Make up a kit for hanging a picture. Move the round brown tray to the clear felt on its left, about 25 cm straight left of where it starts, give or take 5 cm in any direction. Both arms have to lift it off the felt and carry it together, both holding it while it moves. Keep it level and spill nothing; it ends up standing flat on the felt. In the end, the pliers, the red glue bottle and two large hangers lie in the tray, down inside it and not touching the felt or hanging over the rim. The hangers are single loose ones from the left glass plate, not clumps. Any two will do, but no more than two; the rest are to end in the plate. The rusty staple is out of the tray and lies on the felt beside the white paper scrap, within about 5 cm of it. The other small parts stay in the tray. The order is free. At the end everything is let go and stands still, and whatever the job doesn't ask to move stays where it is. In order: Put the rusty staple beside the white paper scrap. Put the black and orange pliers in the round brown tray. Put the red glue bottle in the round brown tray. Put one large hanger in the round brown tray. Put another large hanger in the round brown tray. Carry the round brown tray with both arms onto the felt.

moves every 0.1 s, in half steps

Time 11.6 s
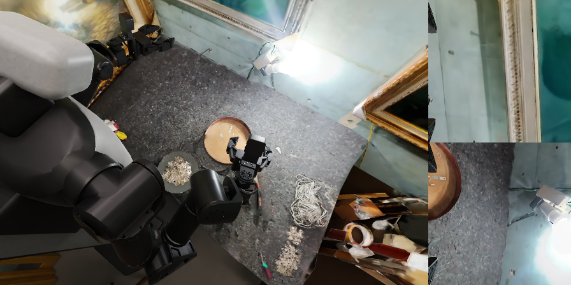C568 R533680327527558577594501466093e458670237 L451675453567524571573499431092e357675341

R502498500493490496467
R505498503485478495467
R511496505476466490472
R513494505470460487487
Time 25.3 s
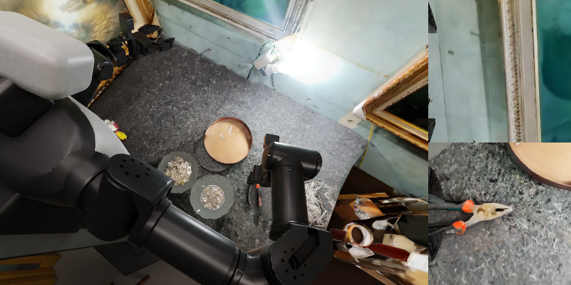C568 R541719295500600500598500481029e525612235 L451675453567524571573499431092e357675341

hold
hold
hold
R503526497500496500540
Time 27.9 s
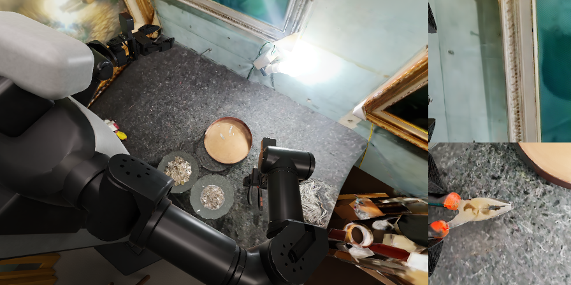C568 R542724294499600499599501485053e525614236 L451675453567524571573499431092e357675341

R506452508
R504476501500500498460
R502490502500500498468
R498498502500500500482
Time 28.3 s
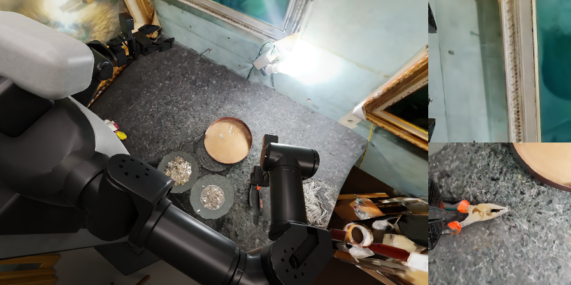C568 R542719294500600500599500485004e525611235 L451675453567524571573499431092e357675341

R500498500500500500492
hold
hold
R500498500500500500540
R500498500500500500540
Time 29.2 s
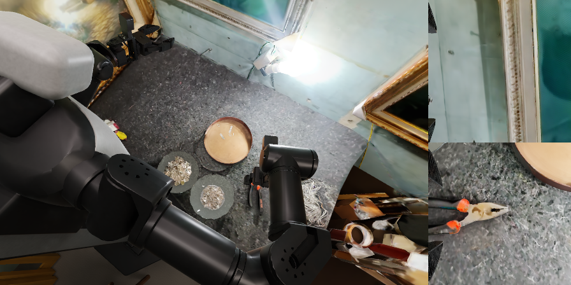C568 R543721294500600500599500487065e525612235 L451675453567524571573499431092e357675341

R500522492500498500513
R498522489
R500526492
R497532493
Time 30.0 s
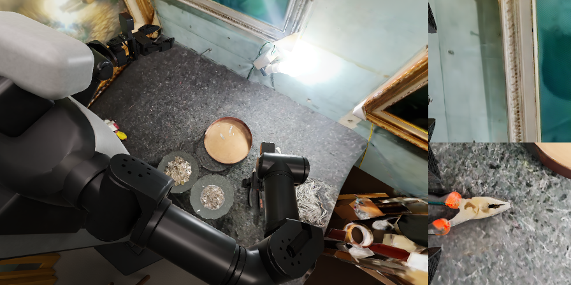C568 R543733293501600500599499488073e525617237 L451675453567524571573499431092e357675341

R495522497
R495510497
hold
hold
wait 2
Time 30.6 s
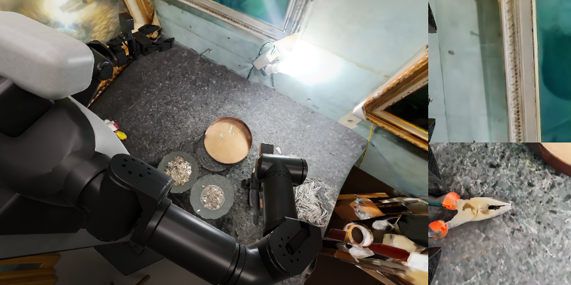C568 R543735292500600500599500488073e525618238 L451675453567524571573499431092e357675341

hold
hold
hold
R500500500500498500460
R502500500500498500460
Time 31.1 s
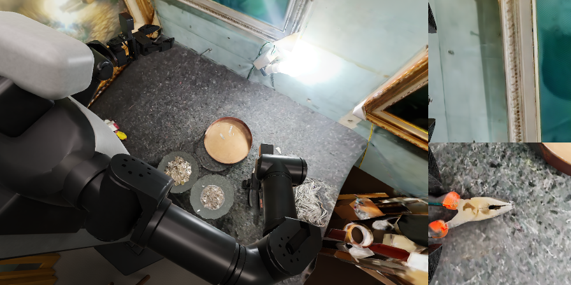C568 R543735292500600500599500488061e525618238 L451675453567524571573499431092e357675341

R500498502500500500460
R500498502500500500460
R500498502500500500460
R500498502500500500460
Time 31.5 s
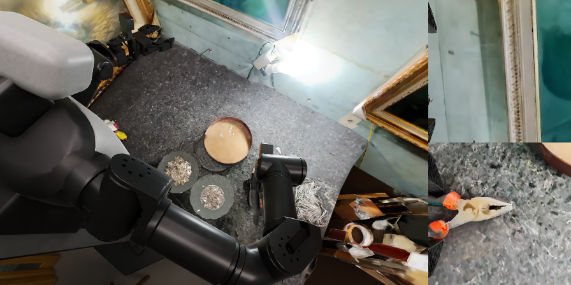C568 R542735292500600500599500488055e525618237 L451675453567524571573499431092e357675341

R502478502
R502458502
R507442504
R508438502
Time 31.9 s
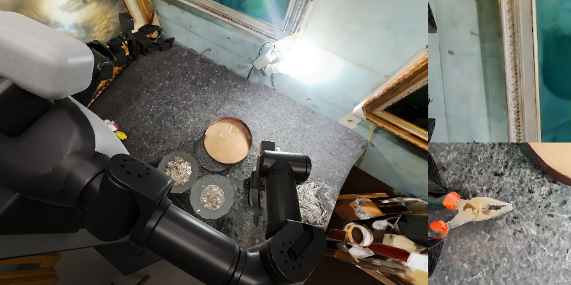C568 R542729292499600499599500488055e525615236 L451675453567524571573499431092e357675341

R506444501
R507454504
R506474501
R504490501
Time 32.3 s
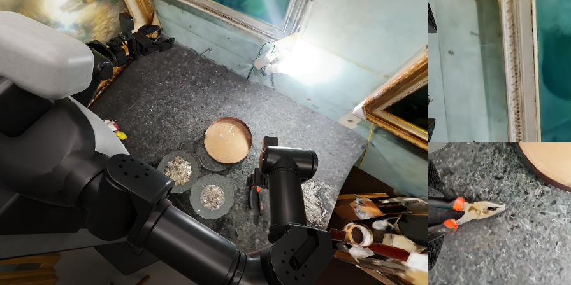C568 R543720293500600500599500488034e525610234 L451675453567524571573499431092e357675341

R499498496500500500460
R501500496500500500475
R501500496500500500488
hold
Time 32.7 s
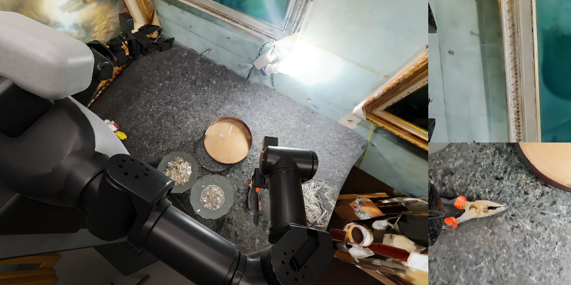C568 R543720293500600500599500488000e525610234 L451675453567524571573499431092e357675341

hold
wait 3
R500500500500500500540
R500500500500500500540
R499506496500500500540
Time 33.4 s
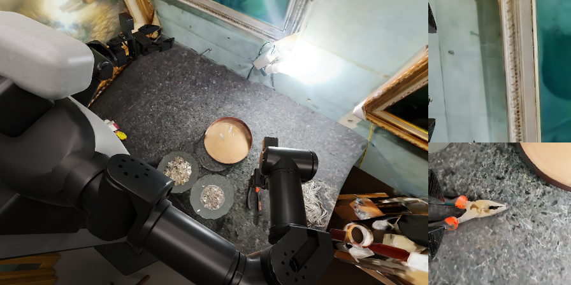C568 R543720292500600500599500488031e525610234 L451675453567524571573499431092e357675341

R495514493500498500540
R494520488498498502535
R492520488500500502524
R495524493500500500511
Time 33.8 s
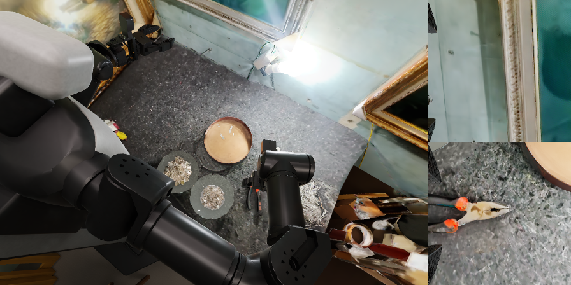C568 R542724291500600500599500489070e524611234 L451675453567524571573499431092e357675341

R497528487
R499540496
R498550498
R496546499
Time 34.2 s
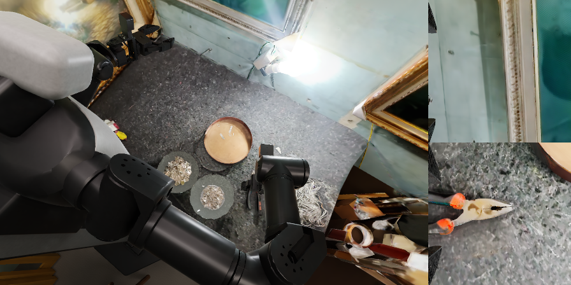C568 R542732290500600500599500489071e524614235 L451675453567524571573499431092e357675341

R497538497
R500520500
R498508500
hold
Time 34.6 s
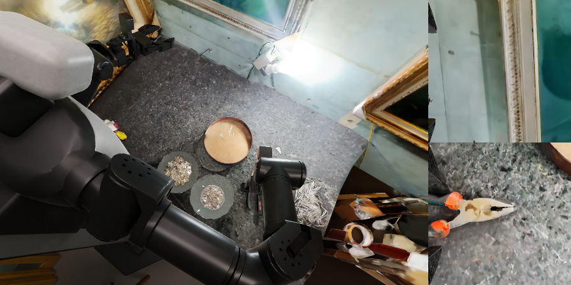C568 R541735290500600500599500489071e524616236 L451675453567524571573499431092e357675341

hold
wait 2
R500500500500500500460
R500500500500500500460
R500500500500500500460
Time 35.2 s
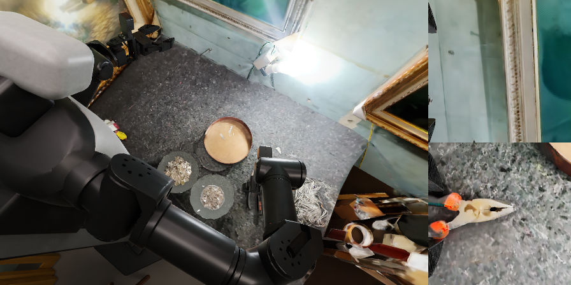C568 R541735290500600500599500489055e524616236 L451675453567524571573499431092e357675341

R500500500500500500460
R500500500500500500460
R500500500500500500460
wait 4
R500492500
R500484500
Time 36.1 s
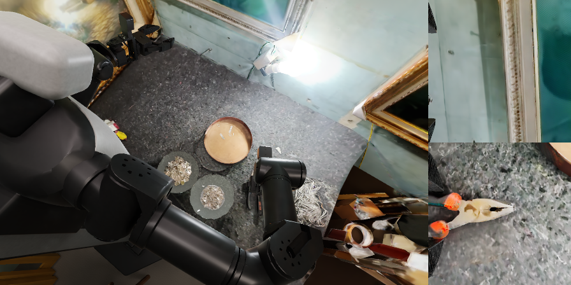C568 R541735289500600500599500489055e524616236 L451675453567524571573499431092e357675341

R502478500
R505474503
R505482505
R505490505
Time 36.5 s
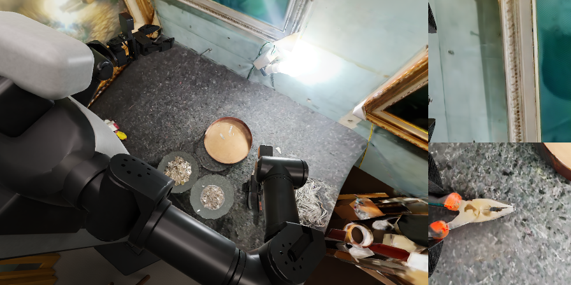C568 R541732289500600499599500489055e524614235 L451675453567524571573499431092e357675341

R503496503
R502496502
R502496502
R503496503
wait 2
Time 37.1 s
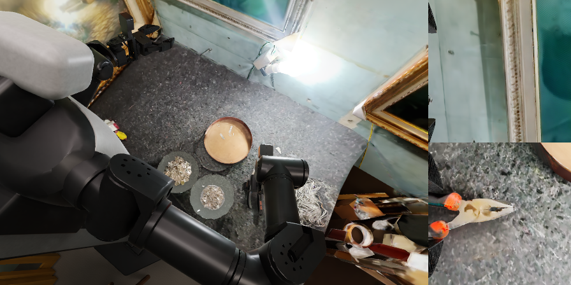C568 R541731290500600500599500489055e524613235 L451675453567524571573499431092e357675341

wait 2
R500474500
R500446500
R498440518502492498490
R491448529502484498490
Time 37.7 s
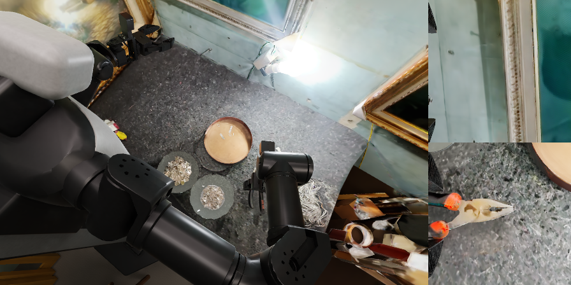C568 R541722290500600499600500493055e525611234 L451675453567524571573499431092e357675341

R470472559502462500490
R459490583502444500490
R438502601502436502490
R440504595500434502490
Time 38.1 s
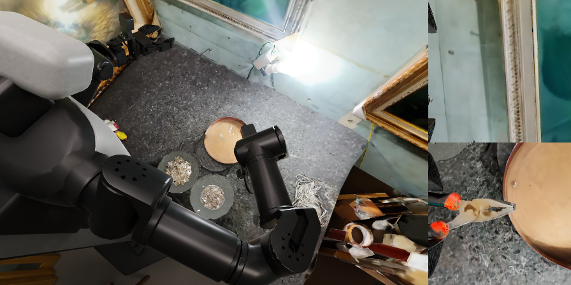C568 R534720306500600500595500531055e526616242 L451675453567524571573499431092e357675341

R441504595500434502490
R442504593500434500490
R442504592500434500490
R445504590500434502490
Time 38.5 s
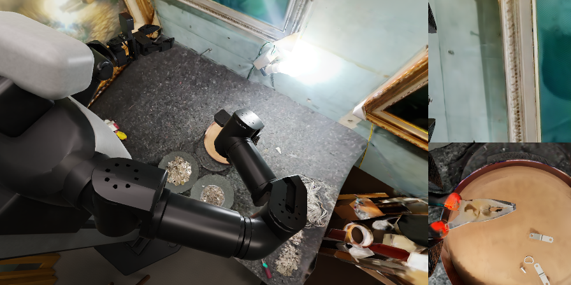C568 R522720326500600500570500572055e528619255 L451675453567524571573499431092e357675341

R451506587500436500490
R456506586500438498490
R466526560498458500490
R481542537498476500490
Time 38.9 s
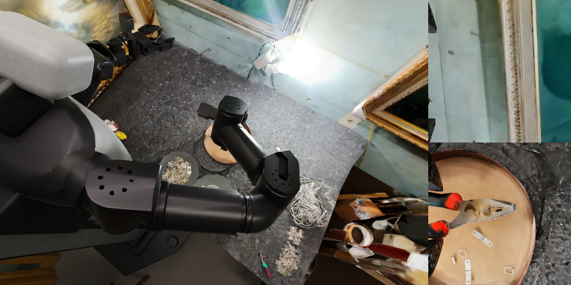C568 R515723342500600501539499592055e528621268 L451675453567524571573499431092e357675341

R493556513498488500490
R495560503
R497550493
R495534495
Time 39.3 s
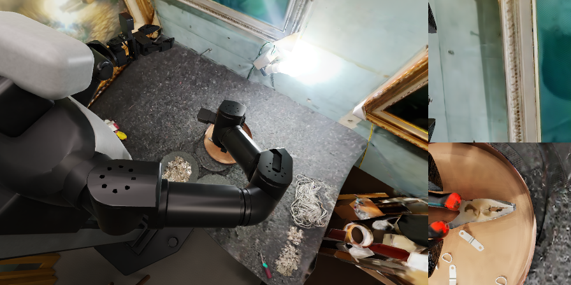C568 R514732342500600500536500593055e527624272 L451675453567524571573499431092e357675341

R496518499
R496508499
R496504499
R496504501
R496504501
R496502499
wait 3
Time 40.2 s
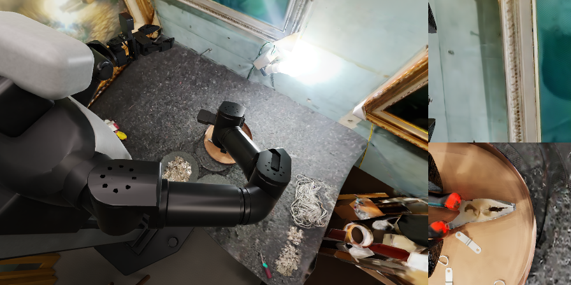C568 R514734342500600500536500593055e527625272 L451675453567524571573499431092e357675341

R498500500500500500514
R498500500500500500511
R500468500500500500509
R502438498
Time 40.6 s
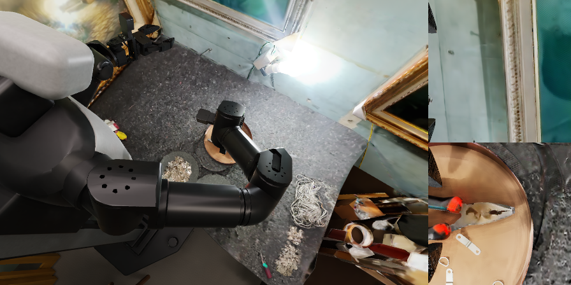C568 R513730342500600499536501593065e527624270 L451675453567524571573499431092e357675341

R521432472502508500500
R538440441502514500500
R554460406498520500500
R559474392500522500500
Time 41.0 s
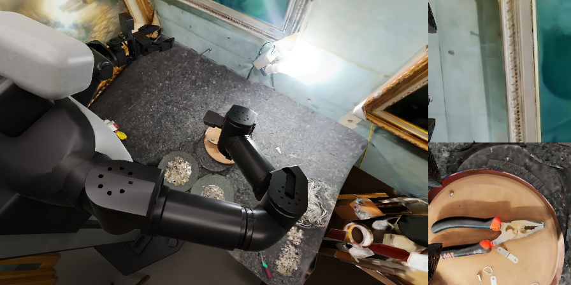C568 R522720328500600500545500589065e529616255 L451675453567524571573499431092e357675341

R561482383500524500500
R559482382498524500500
R555482383500524500500
R552480380500524500500
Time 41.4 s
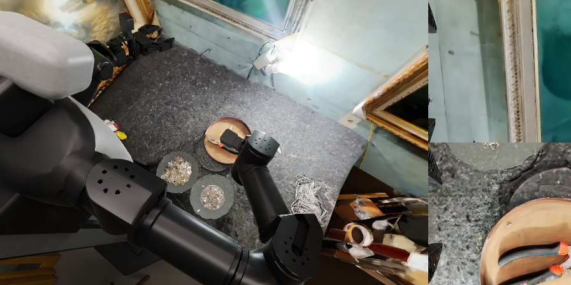C568 R534716305500600501559500581065e524607233 L451675453567524571573499431092e357675341

R543480372498524500500
R535480373500524500500
R524482368500526502500
R518480367498526502500
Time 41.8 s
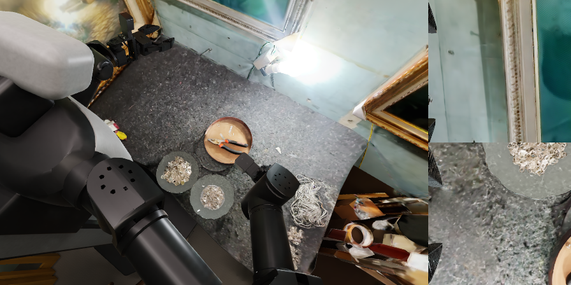C568 R541711279500600501572499569065e513597215 L451675453567524571573499431092e357675341

R508478366498524500500
R499478367500524500500
R492480365500524502500
R492480365498524502500
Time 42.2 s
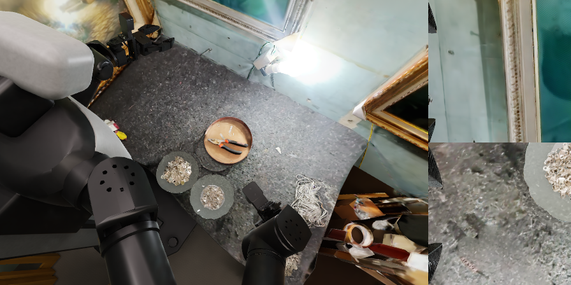C568 R541707253500600501582499557065e497588202 L451675453567524571573499431092e357675341

R492478365498526502500
R489478366498526500500
R492484390498520500500
R494488419498516502500
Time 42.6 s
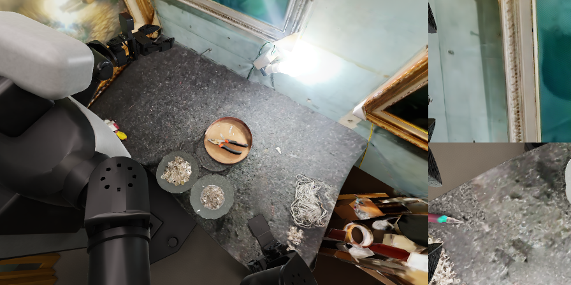C568 R539703230500600500590500544065e484581196 L451675453567524571573499431092e357675341

R497494458500508500500
R498498483
R497500495
hold
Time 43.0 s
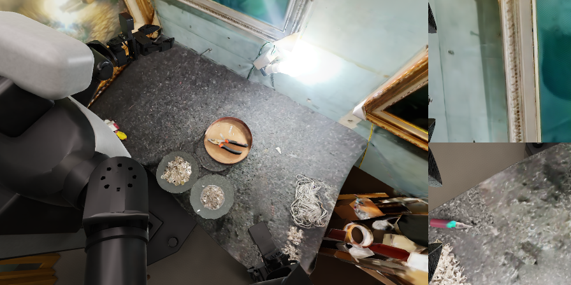C568 R539702226500600501590499543065e482580195 L451675453567524571573499431092e357675341

hold
hold
R511526488500504500468
R521552478500508500468
R532580468500512502475
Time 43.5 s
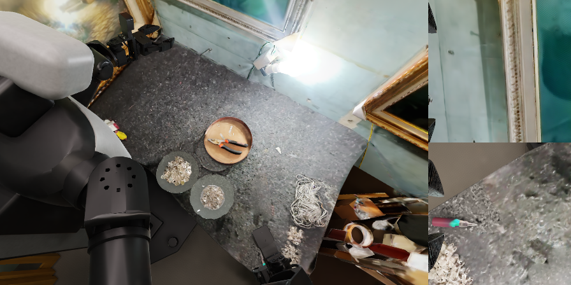C568 R542709223501600501592499539039e486584196 L451675453567524571573499431092e357675341

R539596462500514502490
R532588466498512502500
R520572476498508502500
R510560490
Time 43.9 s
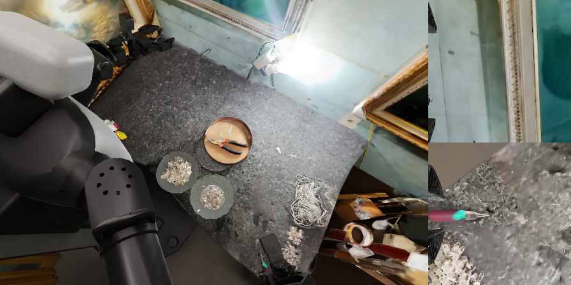C568 R548726217500600500595500532033e496593200 L451675453567524571573499431092e357675341

R503556495
R500544500
R500534502
R500518502
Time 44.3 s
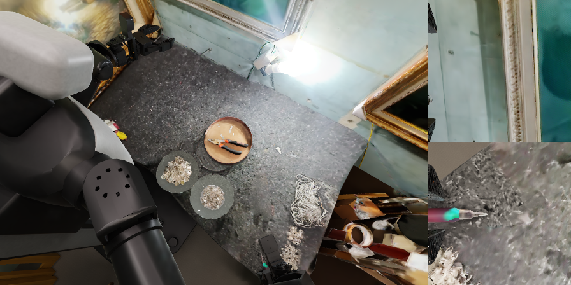C568 R548734216500600499595500532033e501597203 L451675453567524571573499431092e357675341

R500506502
hold
R501500504
R501500504
R501500504
R501500504
hold
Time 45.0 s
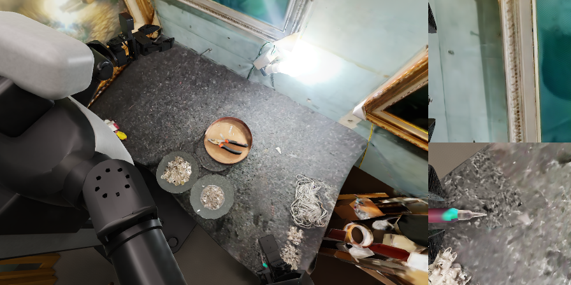C568 R548734217500600500595500532033e501597203 L451675453567524571573499431092e357675341

hold
hold
R500500500502500500475
R500500500502500500475
R501500496500502500482
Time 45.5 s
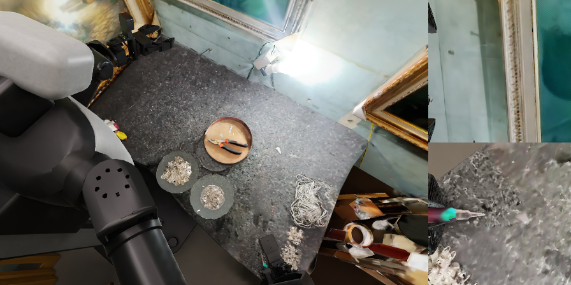C568 R548734217500600500595500532017e501597203 L451675453567524571573499431092e357675341

R498500498500500500493
R498500500500500500492
R498500500500500500492
R498480500
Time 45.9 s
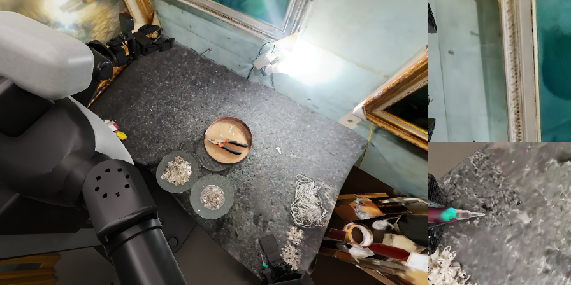C568 R548733217499600500595500532017e500597203 L451675453567524571573499431092e357675341

R498460500
R504444499
R506438501
R506444501
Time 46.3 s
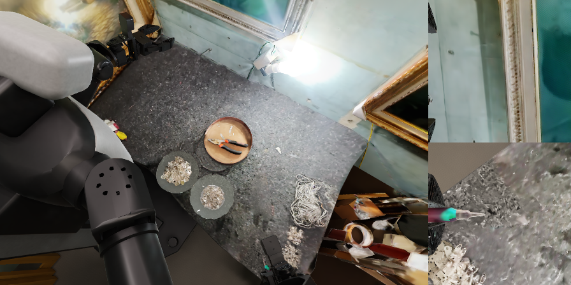C568 R548723217499600500595501532017e495592199 L451675453567524571573499431092e357675341

R505452503
R504474501
R504490501
hold
